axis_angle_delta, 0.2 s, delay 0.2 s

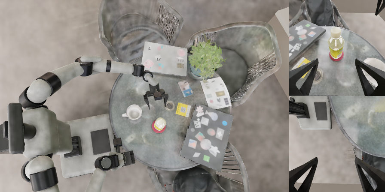R 303 -176 167, -2 0 -100, 100 2 -2, 89. L 550 77 169, 0 -85 -53, -100 -1 1, 88. Camera 426 -166 1404, 5 25 -97, 98 -19 0

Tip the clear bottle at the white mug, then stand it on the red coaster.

left position: 0.1 -0.2 0.4; rotation: -0.40 -0.72 -0.57 0.4; gripper: 9.0
